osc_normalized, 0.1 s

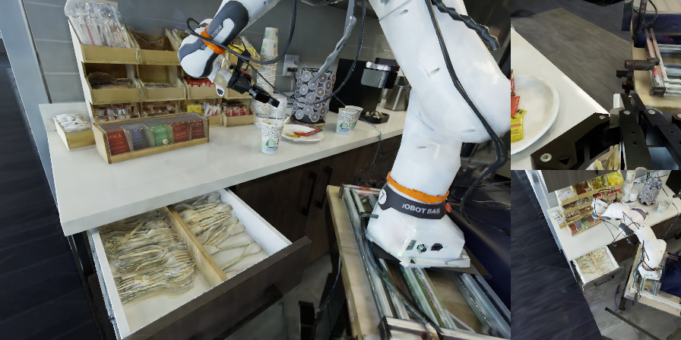R 344 -351 185, -91 -10 -40, -11 99 0, 6. Camera 301 515 361, 9 -89 -46, -98 -15 9

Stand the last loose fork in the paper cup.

[0.000, 0.000, 0.000, 0.000, 0.000, 0.000, 1.00]
